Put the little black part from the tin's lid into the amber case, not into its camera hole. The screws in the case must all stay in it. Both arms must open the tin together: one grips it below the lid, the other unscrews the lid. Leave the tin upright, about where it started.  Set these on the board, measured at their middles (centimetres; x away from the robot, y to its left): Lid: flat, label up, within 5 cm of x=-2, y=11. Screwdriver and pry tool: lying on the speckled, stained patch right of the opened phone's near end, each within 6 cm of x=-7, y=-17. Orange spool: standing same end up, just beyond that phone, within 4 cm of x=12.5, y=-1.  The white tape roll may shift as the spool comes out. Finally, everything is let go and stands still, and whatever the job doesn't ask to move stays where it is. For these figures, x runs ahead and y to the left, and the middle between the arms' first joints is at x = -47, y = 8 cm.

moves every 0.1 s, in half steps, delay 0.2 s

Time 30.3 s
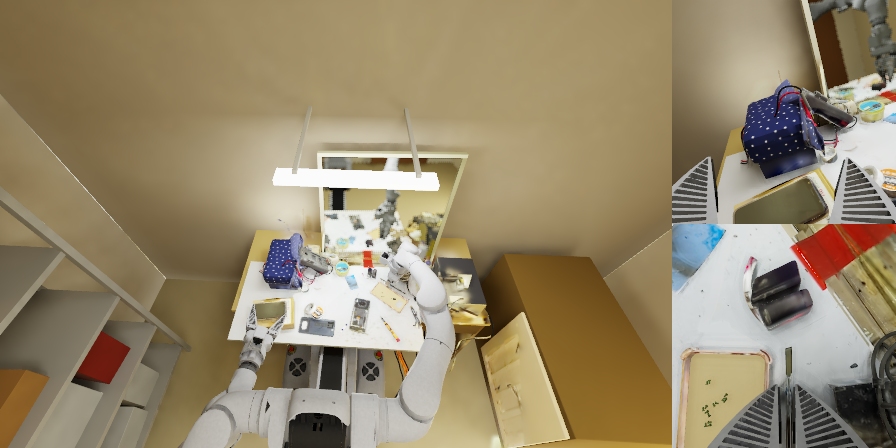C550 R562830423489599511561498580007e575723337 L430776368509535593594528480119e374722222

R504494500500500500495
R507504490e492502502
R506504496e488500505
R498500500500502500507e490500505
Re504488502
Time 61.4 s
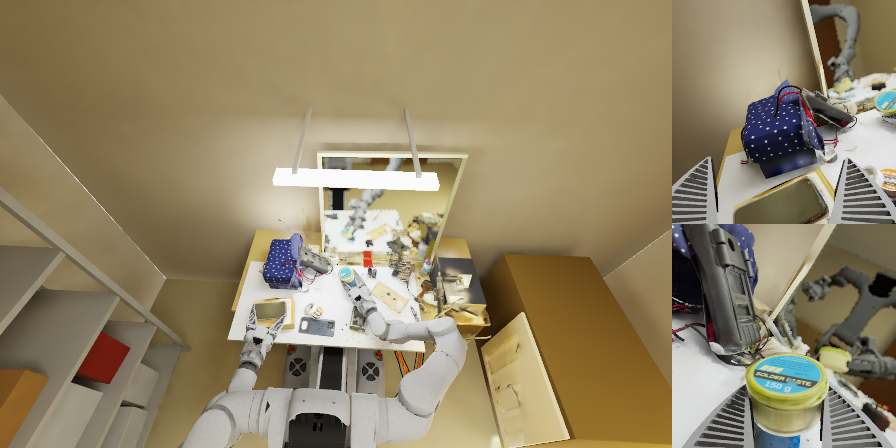C550 R510819431462523589576453545068e591740316 L430776368509535593594528480119e374722222

R498496502
hold
hold
hold
hold
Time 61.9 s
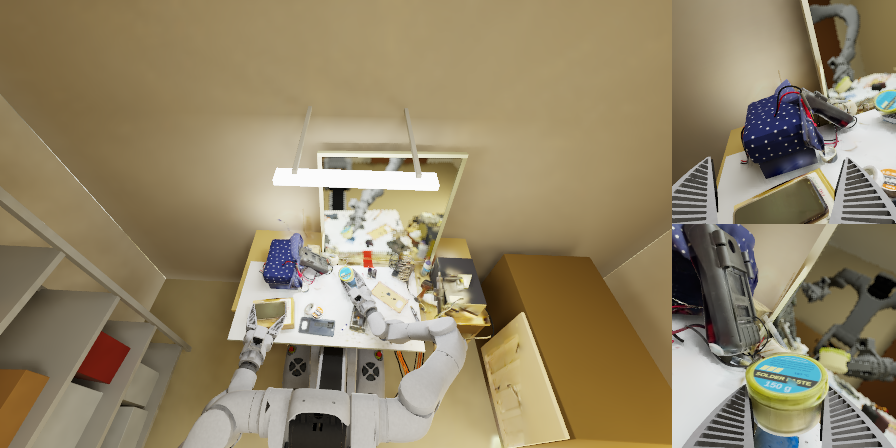C550 R510819431461523589576452545068e591740317 L430776368509535593594528480119e373723223

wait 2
L508502505498504502500
L517506513498508504500
L536512530495518510500
L549518541493524516500
L555514549495528518495
L557512551495530518495
L536506538497520514500
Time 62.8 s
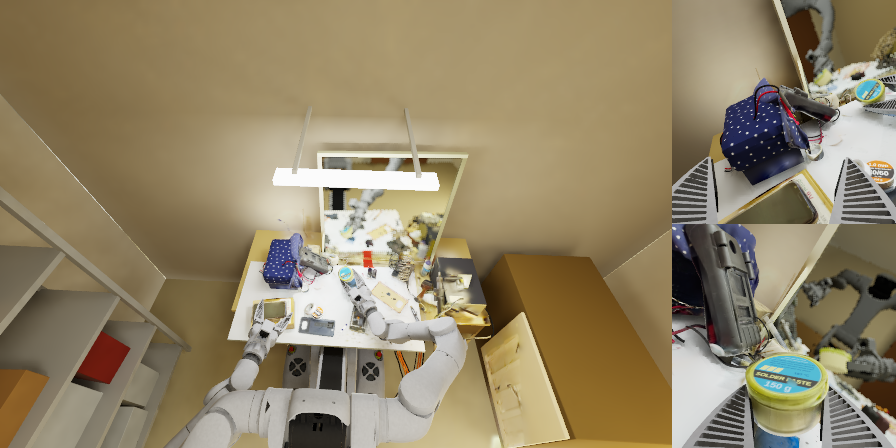C550 R510819431461523589576452545068e591740317 L440781375522543588585536462115e368728237

L536504538497520514500
L549514543493524516500
L536506538497518514500
L533500542499520514494e484478595
L547514541493526516494e485462615
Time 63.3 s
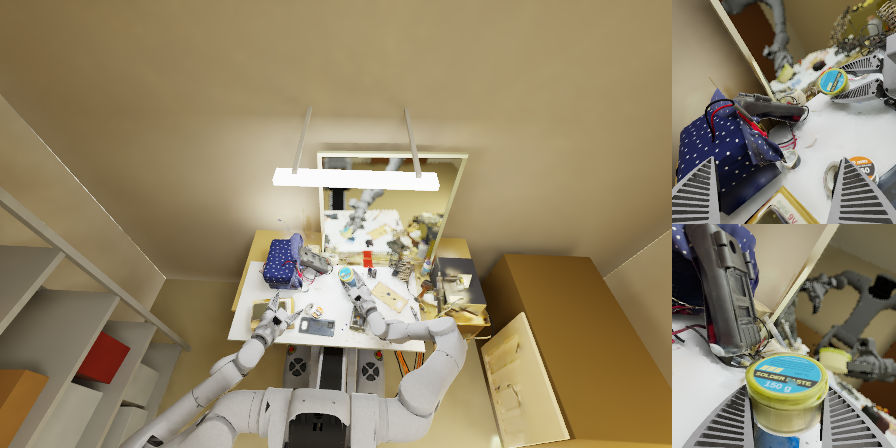C550 R510819431461523589575452545068e591740317 L451784384532550581572543445112e362729260

L532508536497518514500
L531498546501518516500
L545510545495524516500
L527492548501518514500
L526480559503518514494e513500573
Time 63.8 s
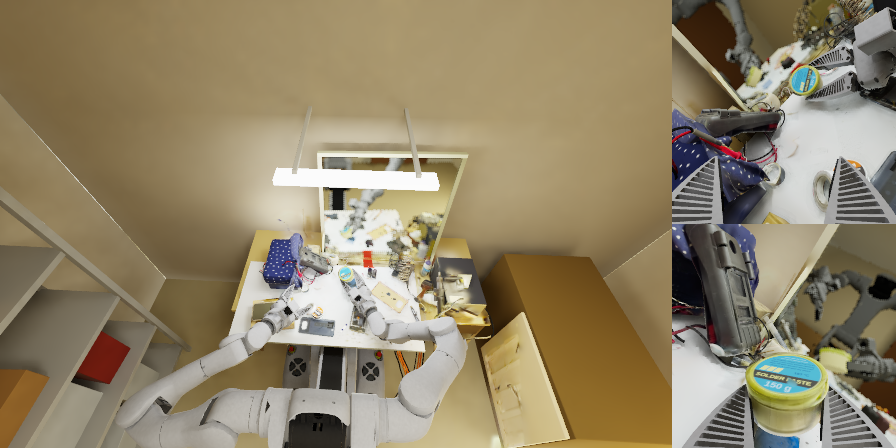C550 R510819431461523589575452545068e591740317 L462791389540560569556544430108e361725281

L543502551497524516494e521524589
L530476560503518512500
L532468568505518512500
L544496557499522516500
L533478556503516510500
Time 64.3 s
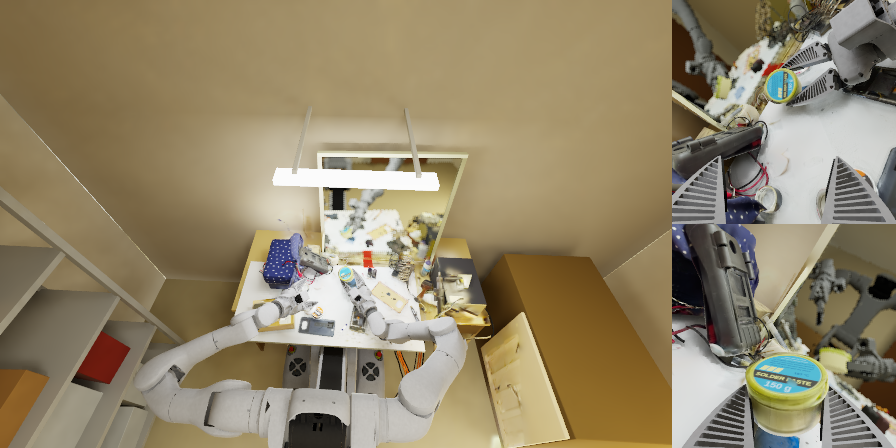C550 R510819431461523589575452545068e591740317 L472796398544569557533546418102e366724303

L538474558503516510495
L547502551497524514495
L539484550501518510500
L541480554501518510500
L551502547495524514500
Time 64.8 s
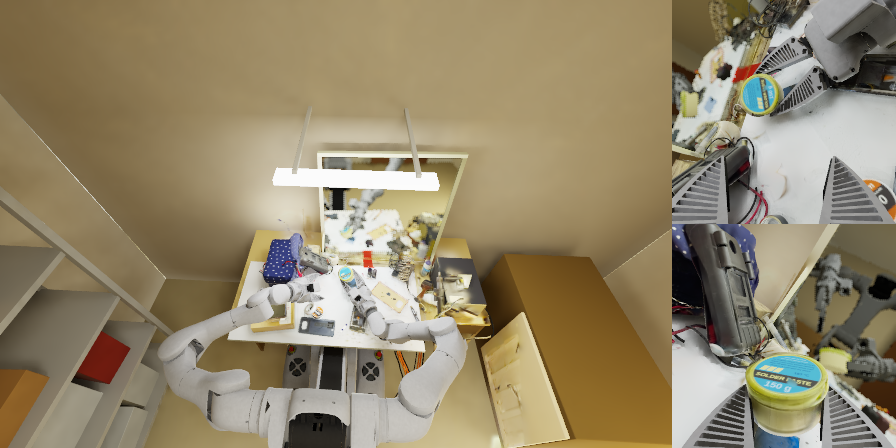C550 R510819431461523589575452545068e591740317 L481797408545576547514546412097e375724321

L543488545499518510500
L545486547500518508495
L553504547497524512495
L542496539499518510500
L542494539500516508500
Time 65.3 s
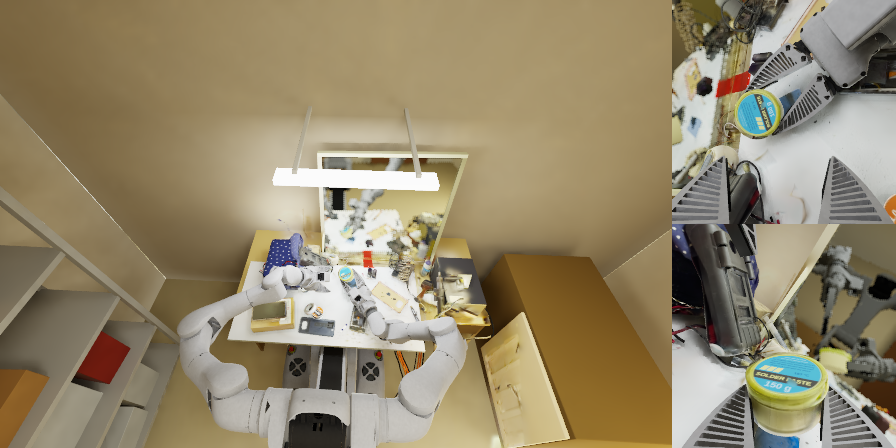C550 R510819431461523589575452545068e591740317 L491801417543583534492541409091e387720335

L542510535496518508500
L540506532498516508500
L534502528500512506500
L529506522498510506500
L525506518498508504500
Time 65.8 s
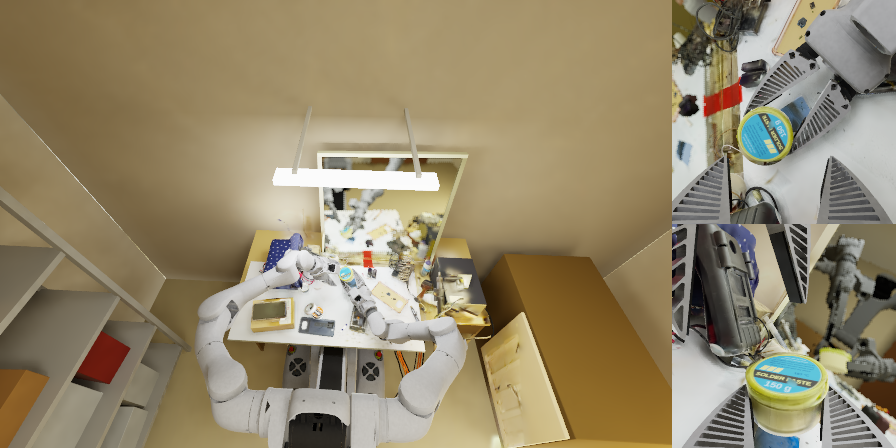C550 R510819431461523589575452545068e591740317 L499803424542587528480538410091e399716344

L521502515500508504500
L515504511500506504500
L513502509
L508500505
L506502506500504502500
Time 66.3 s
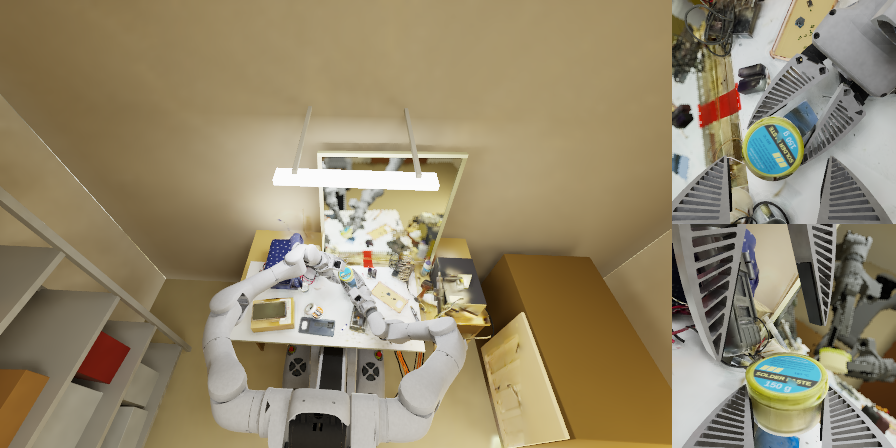C550 R510819431461523589575452545068e591740317 L503805427540588524474536410091e406715348

L506502508
L508502507500504502500
L508504507500504502500
L506502506
L504498504
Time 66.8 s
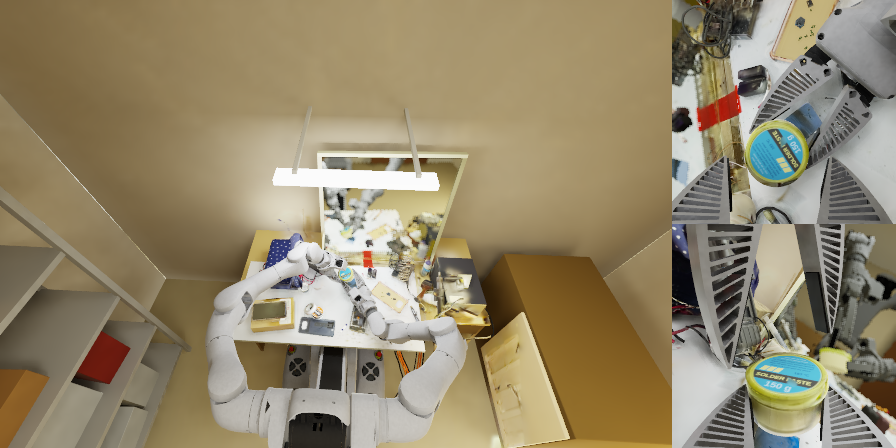C550 R510819431461523589575452545068e591740317 L505806428540589523472535411091e409714349

hold
hold
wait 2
Le504468506
Le509440509
L497484512e513426511
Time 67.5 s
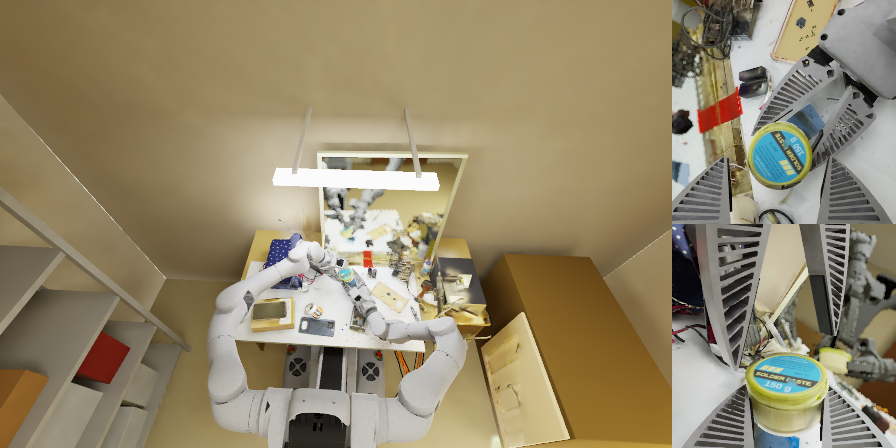C550 R510819431461523589575452545068e591740317 L506808427539589522470535411091e411711350

L497488510e519422509
L497486512e527418508
L497480518e532412506
L491486517e540412504
L487490517e548414499
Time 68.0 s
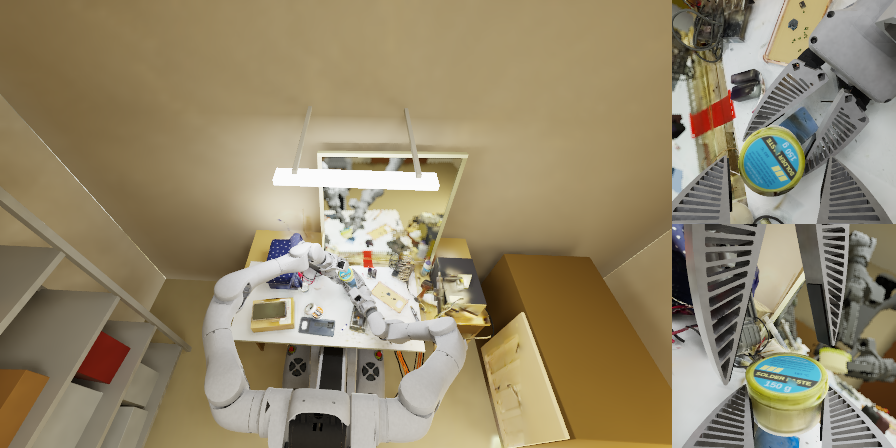C550 R510819431461523589575452545068e591740317 L507807427540589521469535411091e415698352

L485492517e546426497
L483494517
L483492517
L480506507
L486508503
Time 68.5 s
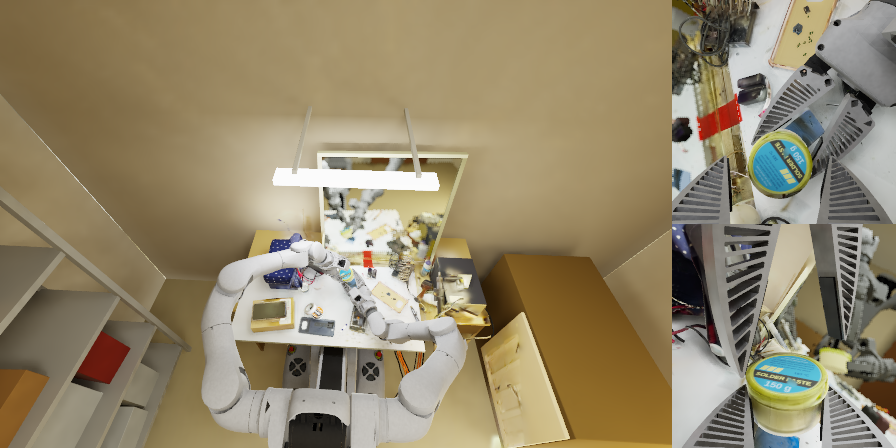C550 R510819431461523589575452545068e591740317 L507805428540589523470536412091e421687352

L488506503
L490506501
L494506498
L496506498
L498504498
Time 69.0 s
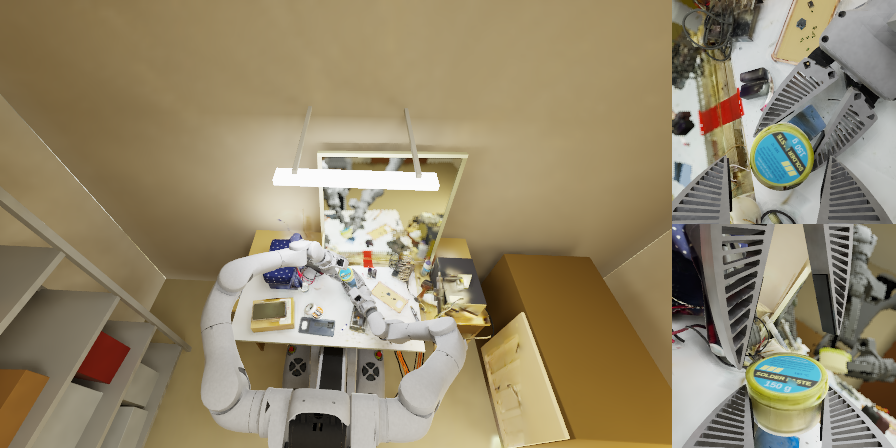C550 R510819431461523589575452545068e591740317 L506806429540589523471536411091e422685352

hold
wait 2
L500506502
L502512504
L506524504
L510534505
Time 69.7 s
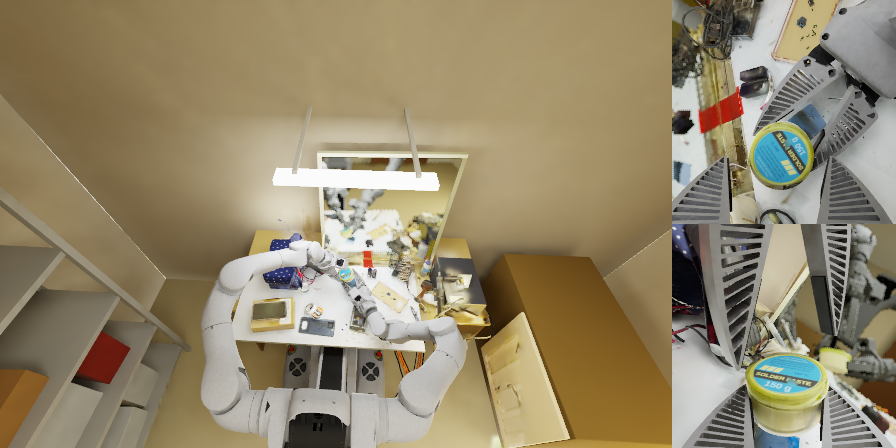C550 R510819431461523589575452545068e591740317 L506806429540589523471536411091e423686352

L510534503
L510528501
L506518502
L504512502
L502506502
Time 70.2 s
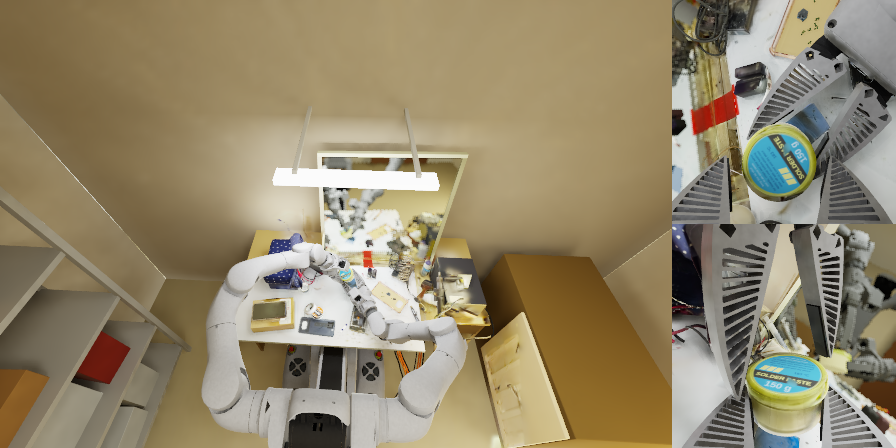C550 R510819431461523589575452545068e591740317 L508813431540589523472536411091e427690353

hold
L502502500500502502460
L502502498500502502460
L502502500502502500460
L500502500500502500460
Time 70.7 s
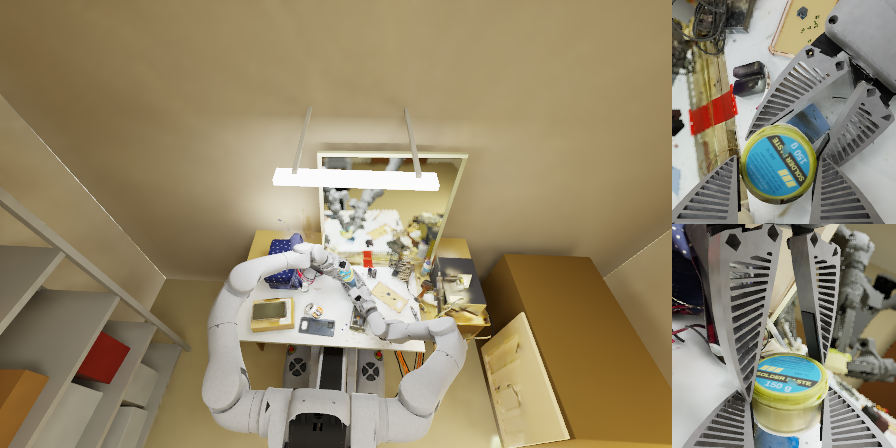C550 R510819431461523589575452545068e591740317 L508813431539589523471535411074e428691353

L500500498500500500460
L500500498498496500490
L500500500496492498490
L500500500492480495490
L500500500488472493490
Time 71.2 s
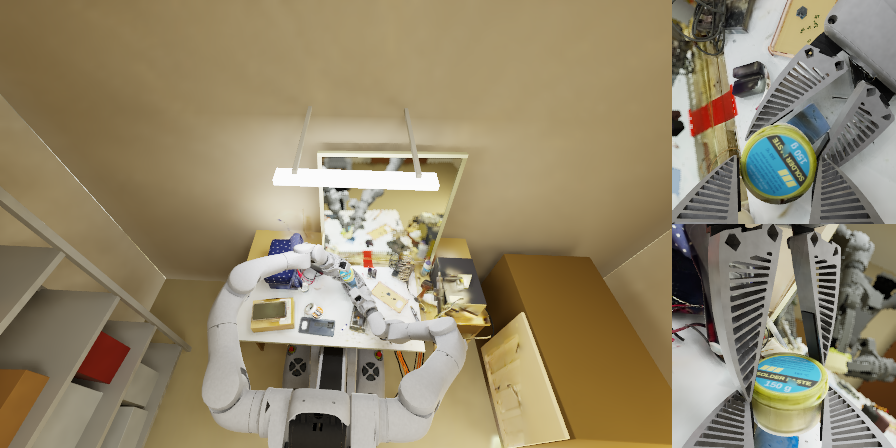C550 R510819431461523589575452545068e591740317 L508813431539589523472535411074e427691353

L498500500485468491490
L498500500483466491490
L498502500483466491490
L498502500485466491490
L500502500485466491490
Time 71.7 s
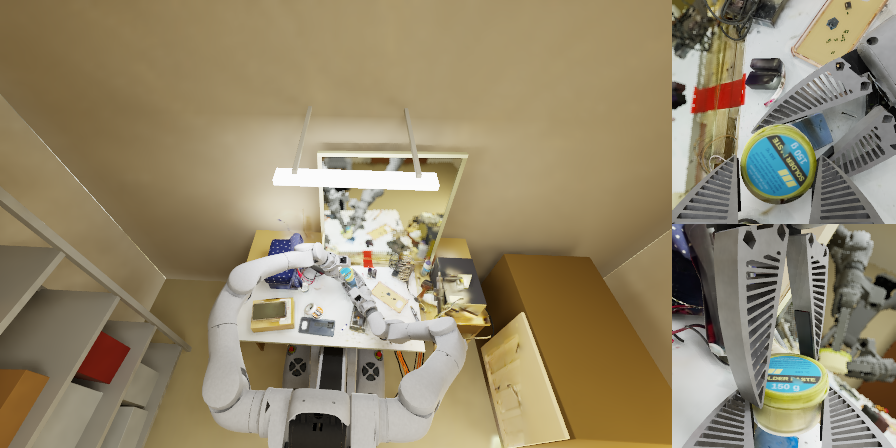C550 R510819431461523589575452545068e591740317 L508813431540589522500524403074e427692353

L498502498483466491490
L498502498483466491490
L498502498483468491490
L498502498483468491490
L498502500485466491490
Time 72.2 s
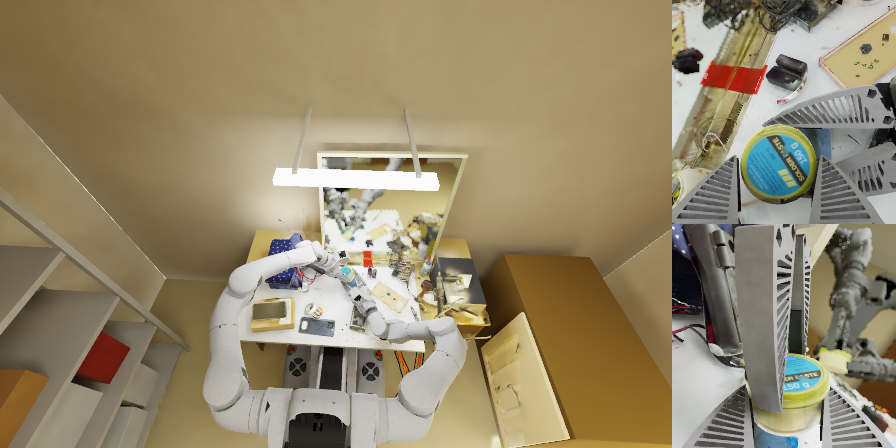C550 R510819431461523589575452545068e591740317 L508813430541589522533508406074e426695353

L498502500485466491490
L498502498483466491490
L498502498483466491490
L498502498483468491490
L498502500483468491490
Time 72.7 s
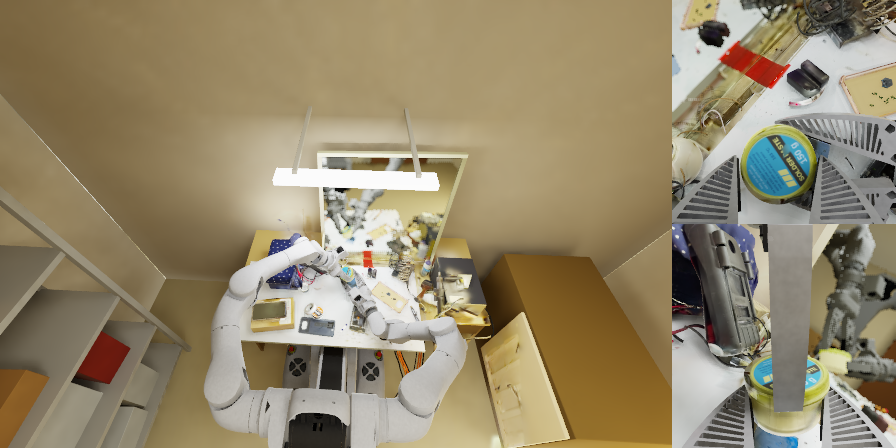C550 R510819431461523589575452545068e591740317 L508813430542588522560492420074e426699354

L498502500486466493490
L498502500486466493490
L498502498483468491490
L498502498485470491490
L498502500488472493490
